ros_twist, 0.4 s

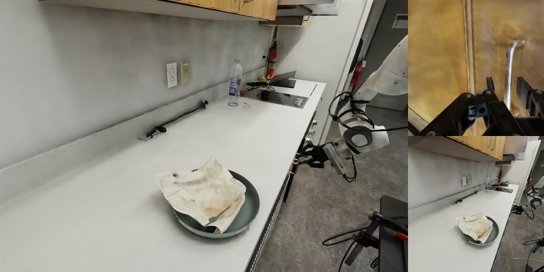R 504 -400 76, 76 9 -65, 65 5 76, 34. Camera 375 552 633, 54 -70 -47, -78 -62 3

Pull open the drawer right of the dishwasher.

twist: {linear: {x: 0.000, y: 0.000, z: 0.000}, angular: {x: -0.01, y: -0.01, z: -0.01}}
gripper: {position: 0.000}
